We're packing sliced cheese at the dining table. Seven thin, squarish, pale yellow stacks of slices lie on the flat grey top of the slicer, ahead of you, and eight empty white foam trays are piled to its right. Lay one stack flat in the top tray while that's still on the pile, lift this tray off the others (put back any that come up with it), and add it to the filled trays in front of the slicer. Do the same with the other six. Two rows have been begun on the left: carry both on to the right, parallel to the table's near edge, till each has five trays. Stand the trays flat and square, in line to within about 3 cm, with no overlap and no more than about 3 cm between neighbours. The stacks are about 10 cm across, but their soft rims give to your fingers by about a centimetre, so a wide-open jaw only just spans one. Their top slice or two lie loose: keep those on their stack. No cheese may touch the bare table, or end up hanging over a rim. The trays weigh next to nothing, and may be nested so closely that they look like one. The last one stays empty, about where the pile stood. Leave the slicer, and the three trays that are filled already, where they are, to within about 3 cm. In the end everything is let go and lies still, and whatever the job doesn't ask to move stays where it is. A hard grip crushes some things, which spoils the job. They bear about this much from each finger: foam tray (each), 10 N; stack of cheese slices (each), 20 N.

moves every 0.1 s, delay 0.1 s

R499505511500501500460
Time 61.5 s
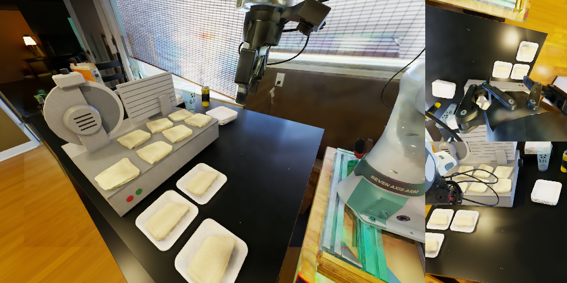C537 R520539339487599495452489413088e639452302

R497510522499502500460
R496516535499503500460
R494521546499503500460
R492523551499502500460
R493518540500501500463
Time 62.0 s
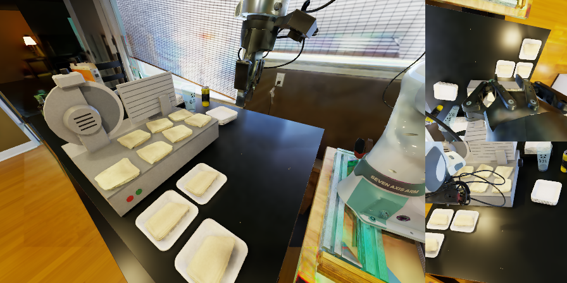C537 R520544348487599493448487415044e635450304

R491516540500501500473
R490515541501501500483
R489516547501501500493
R491513541
R491515543500501500500
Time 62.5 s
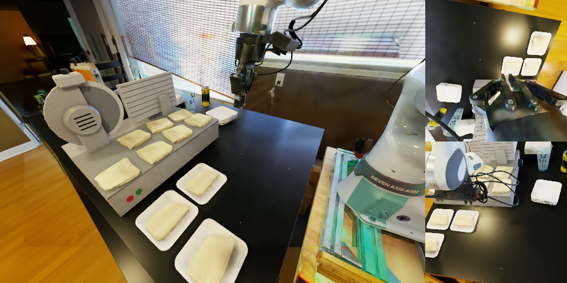C537 R519551360487599492446486417016e627447309

R490516545500501500500
R489517549500502500500
R491514542
R490515543500501500500
R489516545500501500500
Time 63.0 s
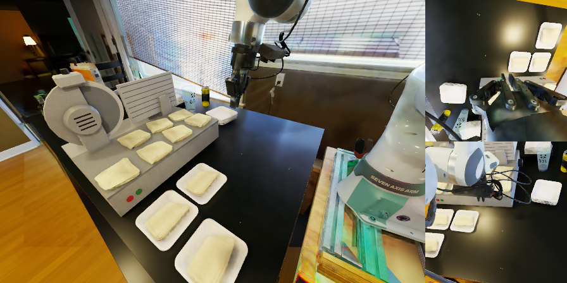C537 R517557374487599491442485420016e616446317

R489518549500501501500
R490515541
R490516542500501501500
R488516543499502501500
R487517548499503501500
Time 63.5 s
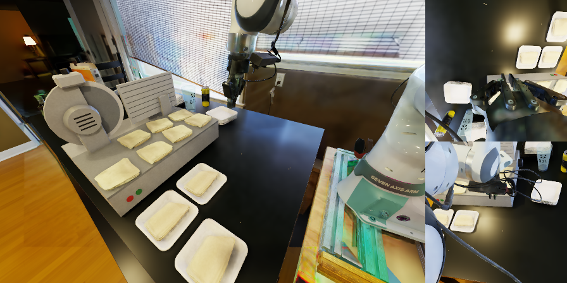C537 R516564388487599491440485421016e607447324

R488514540
R488516542499502502500
R487517544499502502500
R487518548499502502500
R489515541
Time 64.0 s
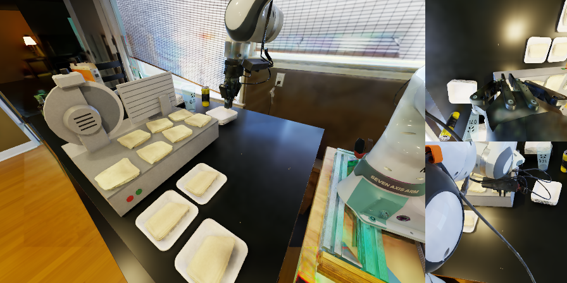C537 R515570401487599490437484424016e598449333

R488516543499502502500
R487516545499502502500
R487517549499502502500
R489514542
R489514543499502501500
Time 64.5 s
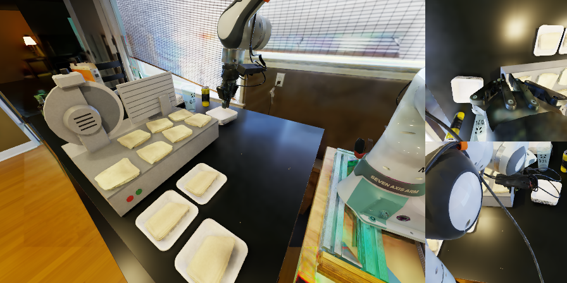C537 R513575414487599490435483426016e590453341

R488513545498502501500
R488512549498502501500
R490509541498501501500
R491509542497501501500
R490508544497502501500
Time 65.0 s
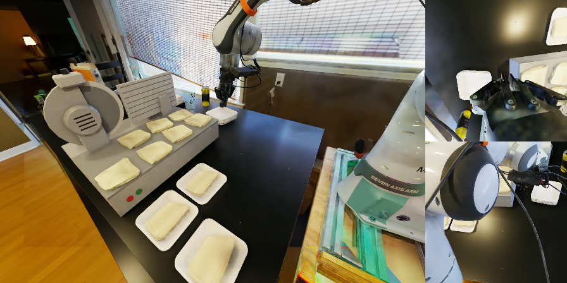C537 R511580428486599490432483429016e583460350

R489508549497502501500
R490506541497501501500
R490506543497501501500
R489506545497501501500
R488505550497502502500
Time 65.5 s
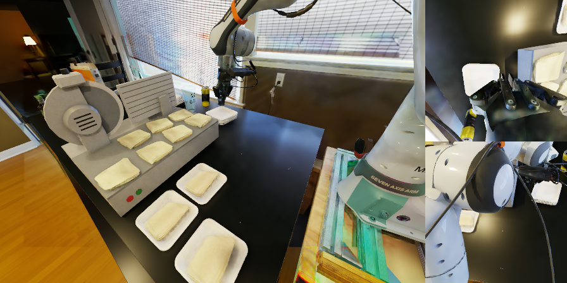C537 R509584444486598488429482432016e577469360

R490504542
R490504543498501501500
R490504541498501501500
R489503540
R490503537498501501500
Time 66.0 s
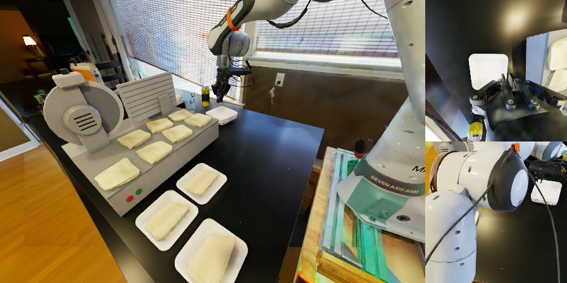C537 R508586456485598487427481434016e574478368

R491502531
R492501527498501501500
R492500522
R493499519498502501500
R493498517
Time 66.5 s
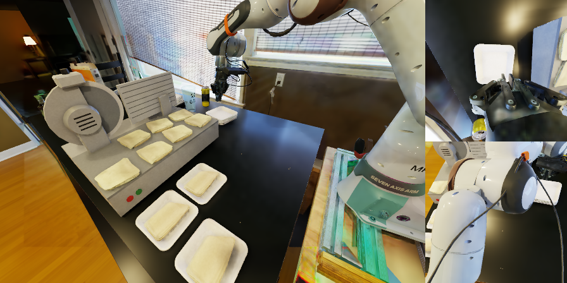C537 R507587465485598487427480435016e572487374

R494498515
R494498514
R495498514
R495498511
R496497509
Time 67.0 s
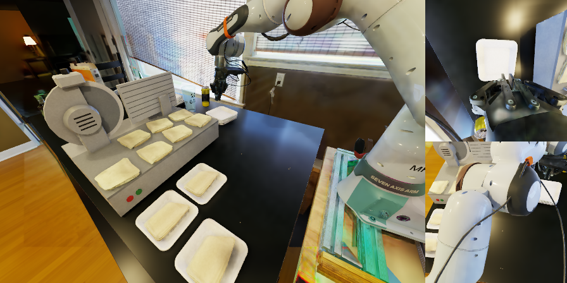C537 R506588470485598486427480435016e572492377

R496497506
R496496504
R497496502499502501500
R497495502499502501500
R498496502
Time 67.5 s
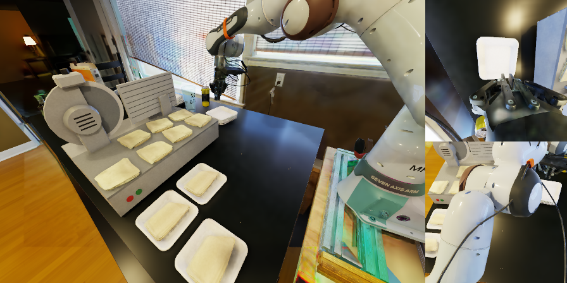C537 R505588471485598486426479436016e572494378

R499497502
R500499501
hold
hold
hold
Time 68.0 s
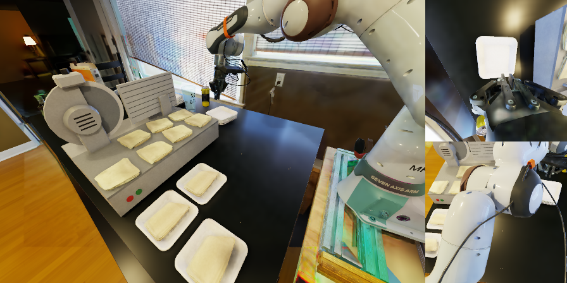C537 R505587471484598486426478437016e572494379

hold
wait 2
R508505503498500502500
R516509506497500504500
R528516511494500507500
R537521514493499509500
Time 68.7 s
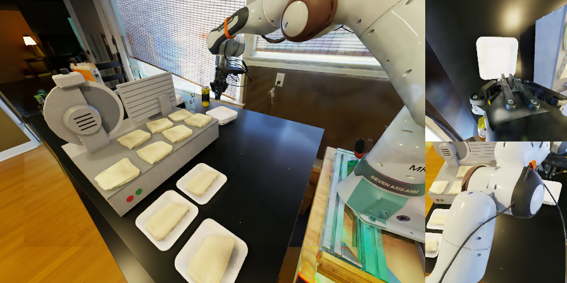C537 R508589473482597484425476439016e574496380

R536521513493498509500
R535521513493497510500
R533520513493496511500
R529519513493496511500
R528523514493497510500
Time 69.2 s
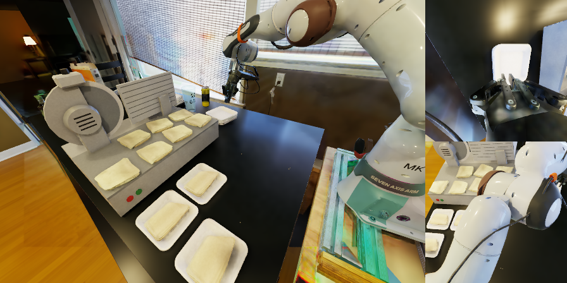C537 R522596477473593475427463442016e581500386

R525525514494497510500
R516522511496497508500
R507523508498497506500
R500522505500497504500
R496520503501497503500
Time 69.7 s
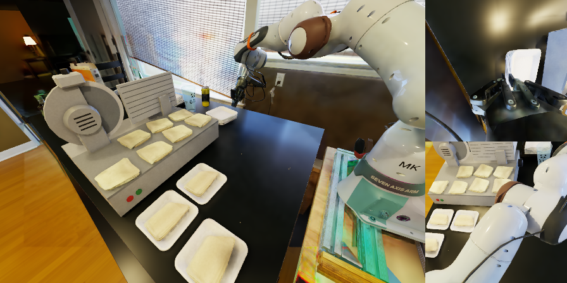C537 R532605481465588469431453445016e588509392

R495516502501497503500
R496514503501497502500
R498511504502498502500
R498511504502498502500
R499510503502498502500
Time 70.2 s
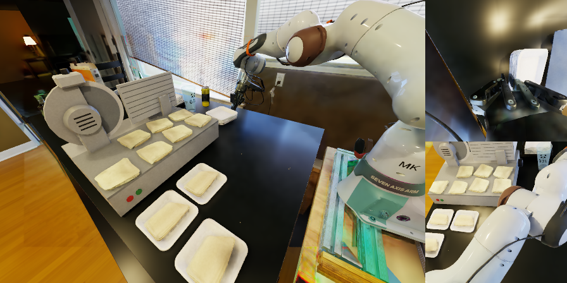C537 R531611481465588467431452445016e588515393

R499510504502498502500
R498511504502498502500
R498509505502498502500
R498506505502498502500
R499504505502498503500
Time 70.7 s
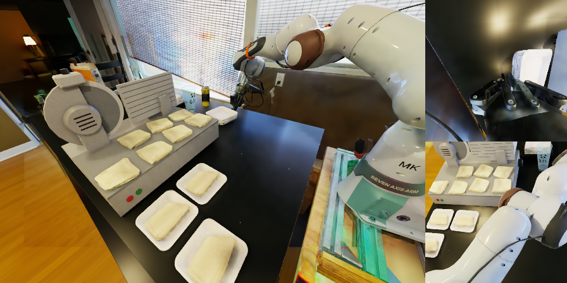C537 R531614480466588467431452445016e587517394

R499502504502498502500
R499501504502498502500
R499500503502498502500
R500500503502499502500
R500501502
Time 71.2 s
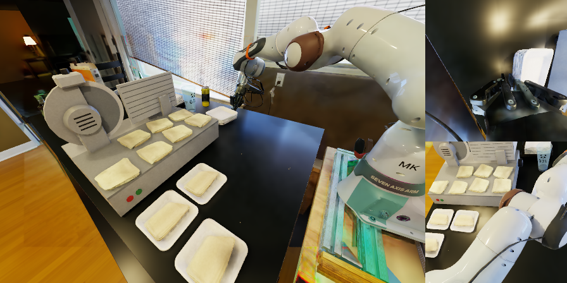C537 R531614481465588467433452444016e588518394

R500501502
hold
hold
R500502498
R501501498
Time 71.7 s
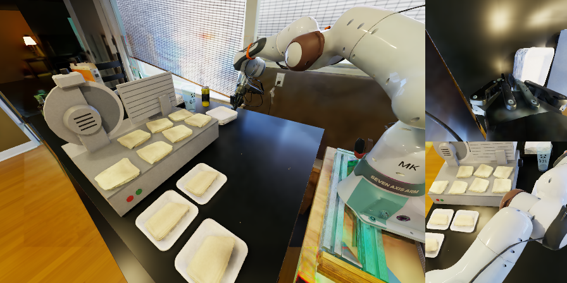C537 R530614482464588469433452443016e588518394

R501501498
R501499498
R501498499
R501498499
R501497499
R501497499
R501498499
R501498499
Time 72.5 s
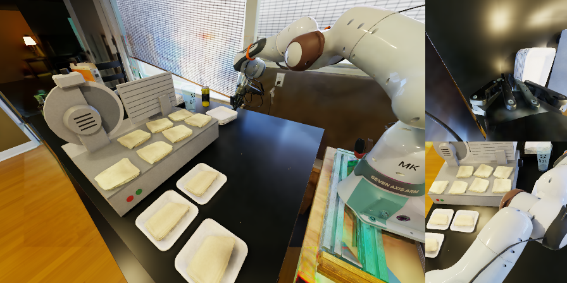C537 R531615482464588468433452443016e588518394

hold
hold
hold
hold
R500502500
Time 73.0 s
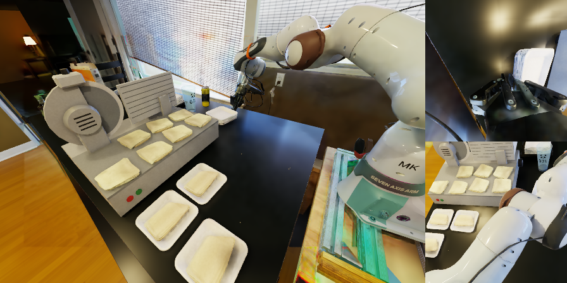C537 R531614481464588468433452443016e588517394

R500504501
R500505501
R500506501
R500507502
R499508502
R499509502
R499510502
R499511503
R499512503
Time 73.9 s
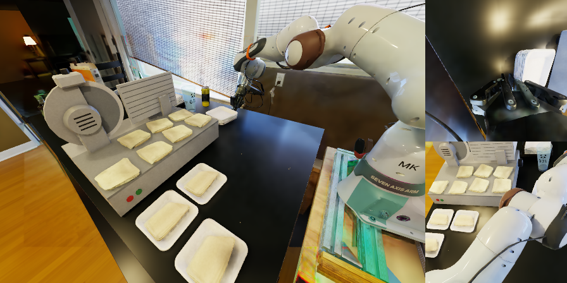C537 R531616481464588468433452443016e588517394

R499512503
R499513504
R499512504
R498512504
R500500500
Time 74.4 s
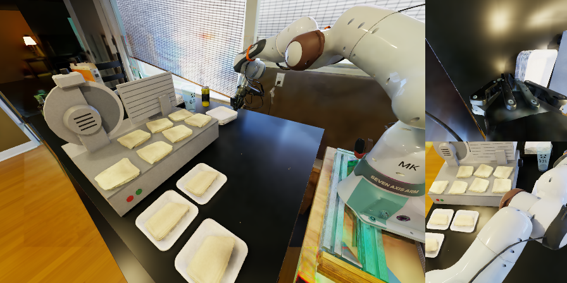C537 R531617481464588468433452443016e588518394

hold
hold
hold
hold
hold
hold
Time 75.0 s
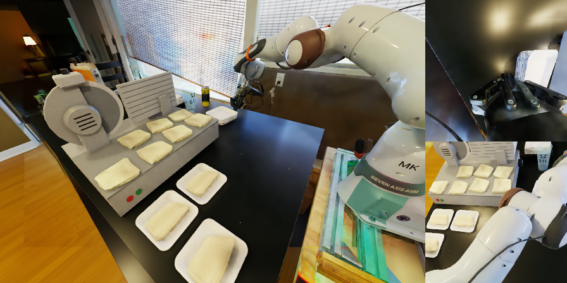C537 R531617481464588468433452443016e588517394

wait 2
R499491500498500501500
R499481500497500503500
R499465500495500505500
R499451499493500507500
R497458499493500507500
R495470498494501506500
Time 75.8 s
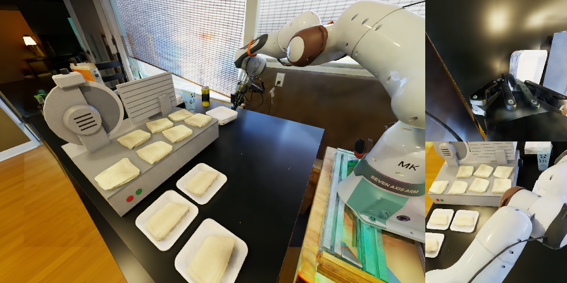C537 R531609480462586466435449443016e589515394

R492485496494501505500
R489494495494501504500
R488497495495501503500
R491498498496502503500
R494499500496502502500
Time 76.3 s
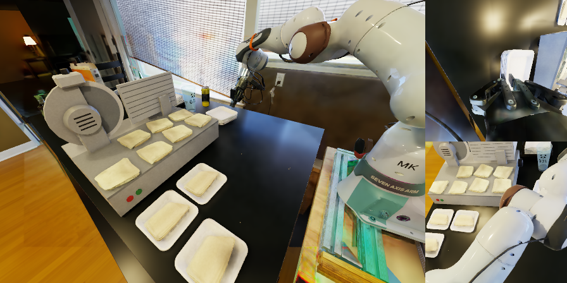C537 R528603479458583463438444445016e590513394

R497500501496502501500e502518504
R498500502496502501500
R498501503497502501500
R498501503497502501500
R498500505
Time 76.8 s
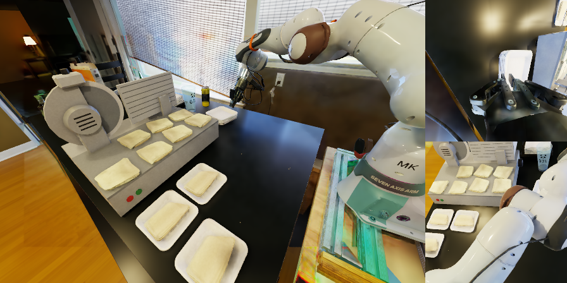C537 R528604477458582460438442447016e590515394

R497496508
R497491511
R496487511503501501500
R496486508503500501500
R497490504
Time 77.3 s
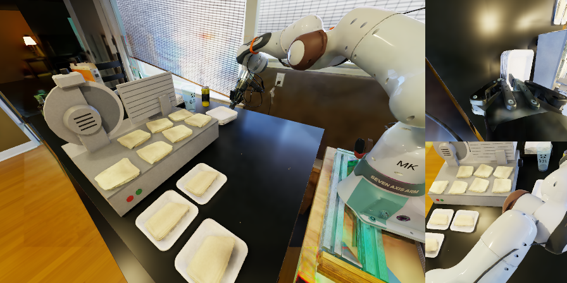C537 R528605478457581460438441448016e591519395

R499496501
hold
R501501497
R501501497
R501501497
R501501497
R501501498
R501500498
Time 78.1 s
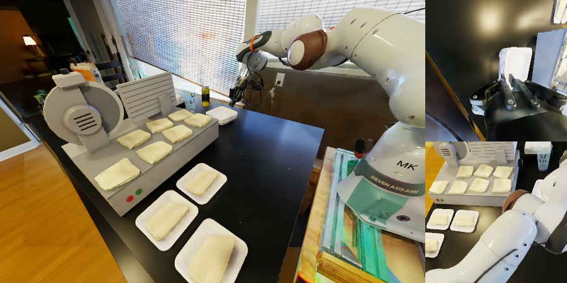C537 R527603479456581461438441448016e591519395

hold
hold
R501498501
R501499501
hold
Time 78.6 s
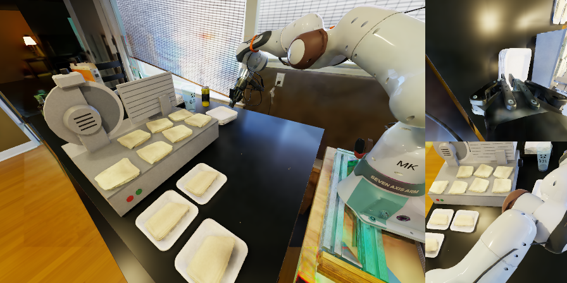C537 R527603479456581460438441448016e591518395

R501501501
R501502502
R500502502
R499501502
hold
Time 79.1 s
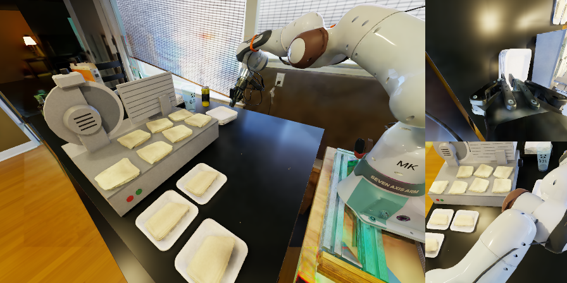C537 R528603479457581461438441448016e591517395

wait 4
R499504499
R497507497
R497507497
R496508496
R496508495
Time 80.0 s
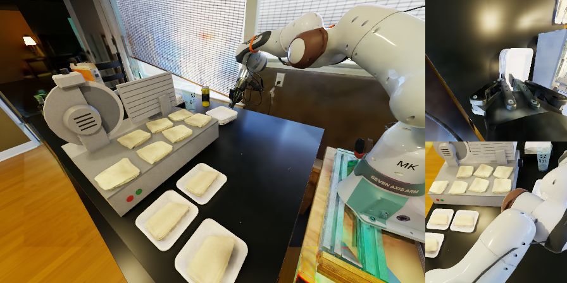C537 R527604478457581461438442447016e590517394

R497506496e498494499
R497506496
R498505496
R498504497
R498503497
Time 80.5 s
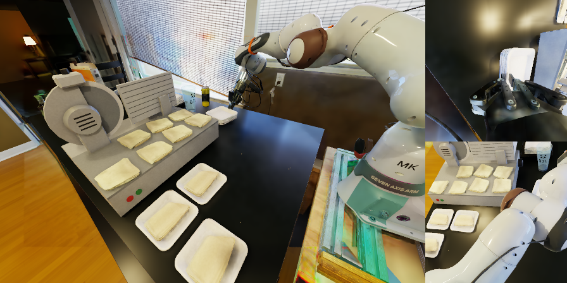C537 R526607477457581461438442447016e590517394

R499502498
R499501498
hold
hold
hold
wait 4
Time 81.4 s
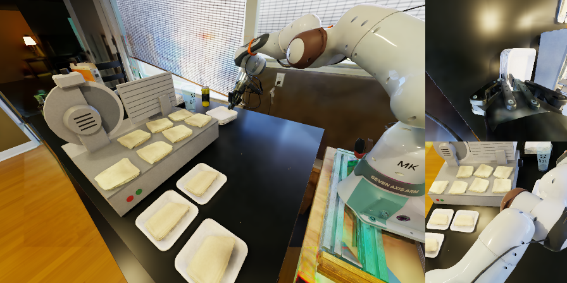C537 R525608477456581461438442447016e589517394

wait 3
R500499500
hold
hold
Re500494499
Re500495499
Re500495499
R500499500501500500490e500494499
R500499500501500500490e500493499
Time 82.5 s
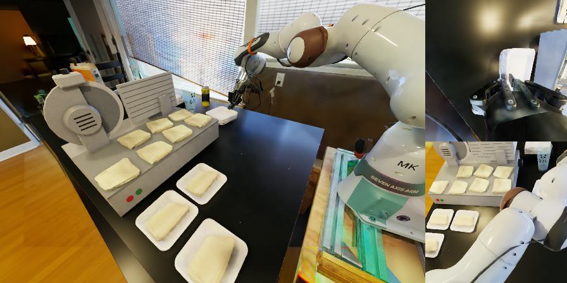C537 R525607477456581461438442447015e589516394

R500499499501500500493
hold
R500495499
R500491499
R499488500
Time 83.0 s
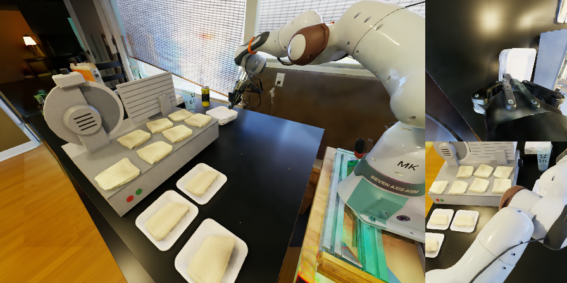C537 R525606477457582462438442447007e589514394

R499486500
R500485500
R500485499
R501489498
R501493497
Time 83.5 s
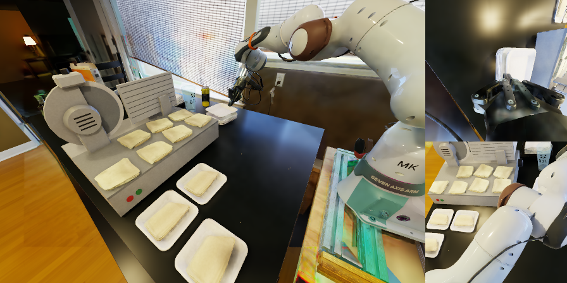C537 R525601478456582463439443446007e589511393

R501497496
R501499496
R501500497
R501500498
R500499498
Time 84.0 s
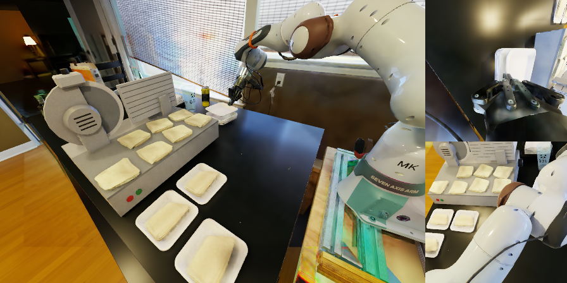C537 R525601477456582463439443446007e590510393

hold
hold
hold
hold
R500499502
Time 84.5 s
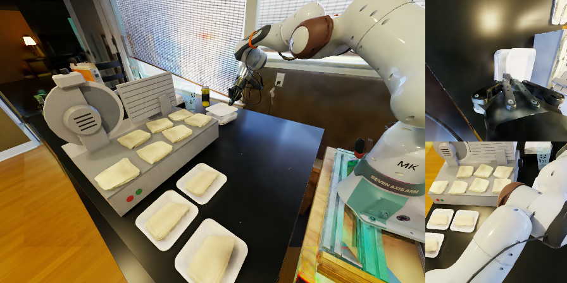C537 R525601476456581462439442446007e590510393

R500499502
R500499502
hold
hold
hold
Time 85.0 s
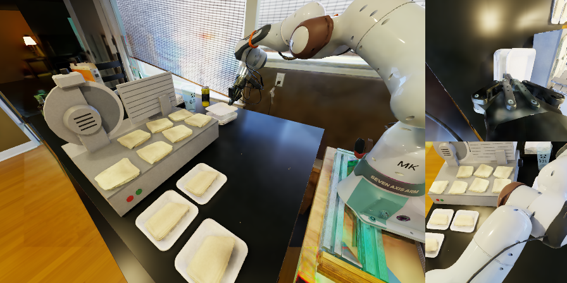C537 R525600476456581462438442447007e590510393

R501502501
R501502501
R501502501
R501502501
R500502501
R500502500
R500502500
R500502500
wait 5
R500500499500504500500
R501500496500507500500
R503500492500515500500
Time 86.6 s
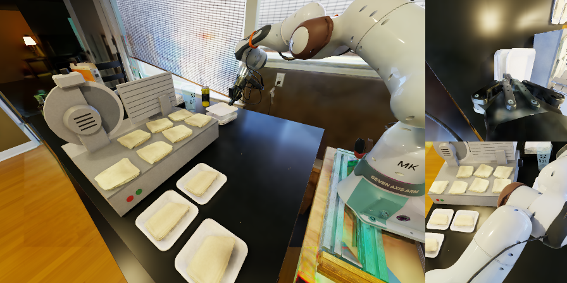C537 R525601477457582462438442447007e590509393

R504498486500521500500
R506494479500525500500
R509490473499527500500
R511488468499528499500
R514489466499529499500
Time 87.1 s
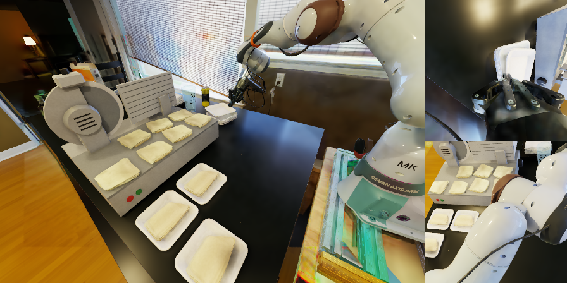C537 R525603477448582476426442465007e590497389

R515490464499529498500
R517491464499529498500
R517492465500528498500
R517492467500526498500
R516493472500519498500
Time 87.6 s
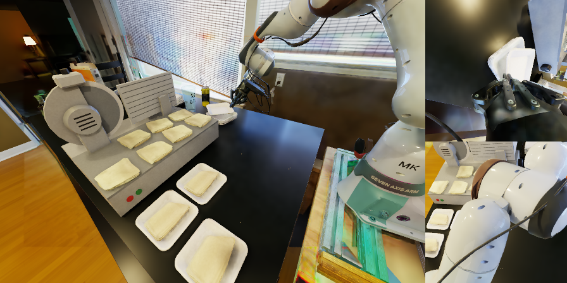C537 R526602471443582493419442490007e591483381

R515494476500514498500
R514495481500511499500
R512498485500508499500
R511500487500506499500
R509503489500505499500
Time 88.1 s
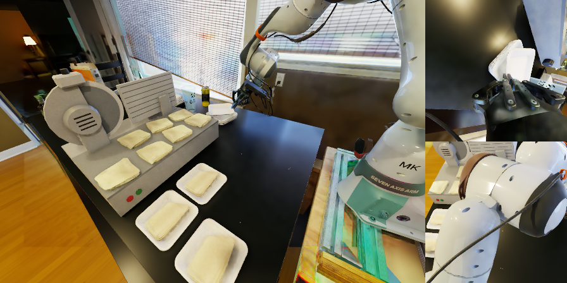C537 R528602467443582498418443498007e591478377

R508505491500505499500
R507505492501505499500
R507503492501504499500
R507502493501504499500
R507501493501504500500
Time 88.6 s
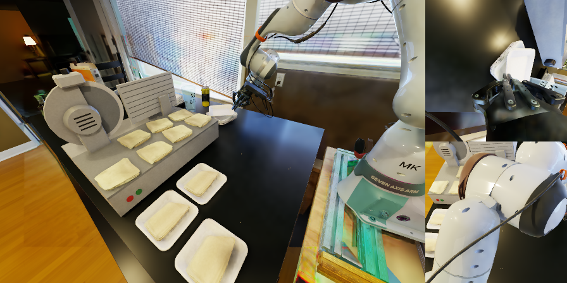C537 R528603466443582498418443499007e591478377

R507501494501504500500
R507501494501503499500
R506500493
R505498494
R504497495
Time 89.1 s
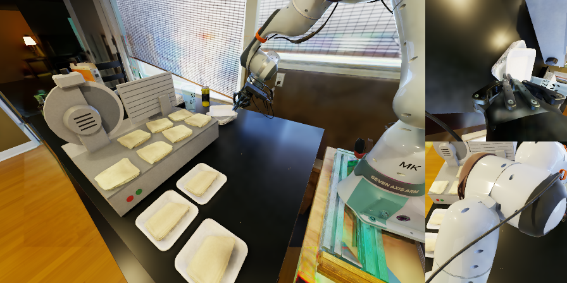C537 R530604466444583500417444502007e591477377

R502497496
R501498499
hold
hold
hold
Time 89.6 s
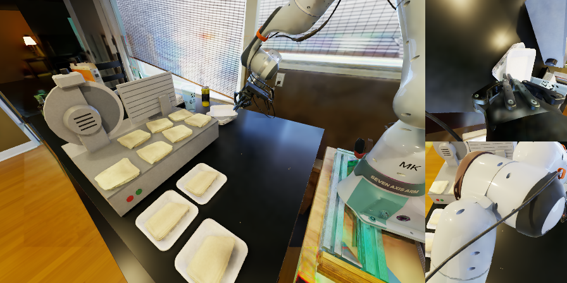C537 R530603464444583500417444501007e591476376

R499501502
R499501502
R499501502
R500501502
R500501502
hold
hold
R498501501
R498501501
R498501501
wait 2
R500500501500500501510
R500500501500500501510
R504496501500500501507
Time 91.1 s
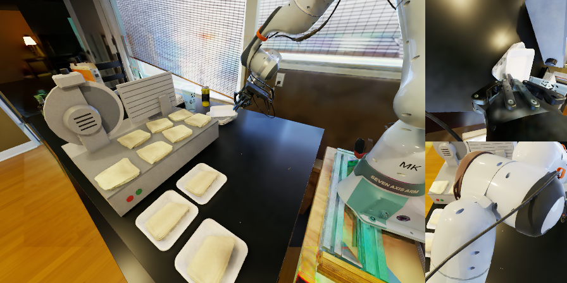C537 R530603465444583501417444501017e591475375

R507491500
R511480500
R515469499500499500500
R512450496500496498540
R510435492501493496540
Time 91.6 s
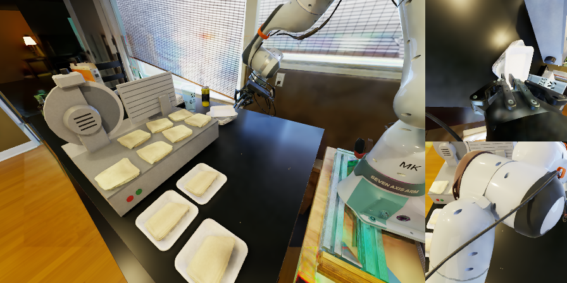C537 R532598467444583502417444500020e592473373

R498432478501490494540
R486434464502489492540
R478456452501490492540
R476477445501492492539
R479493444500493492529
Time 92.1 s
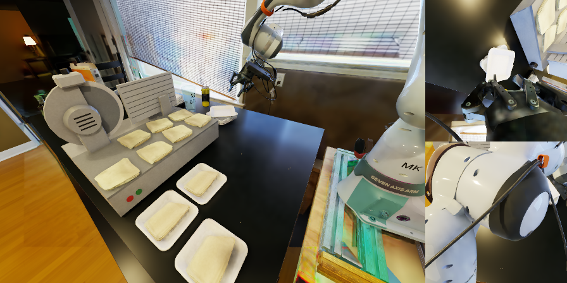C537 R526578462447585499416447487063e593465365

R491501458500496493520
R492502462501497493510
R490500462502497493500
R484498458503496493500
R488496465503497494500
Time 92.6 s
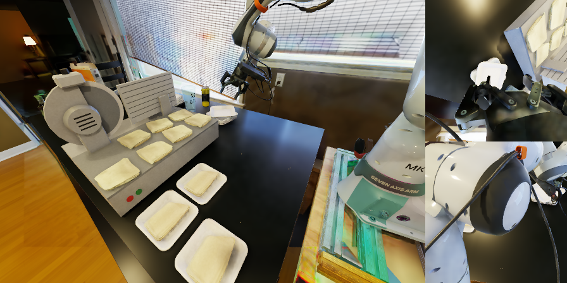C537 R515578447452588495415452478088e590461358

R486496464503497494500
R487496463503497494500
R484496459503496494500
R489497467503497495500
R488496465503497494500
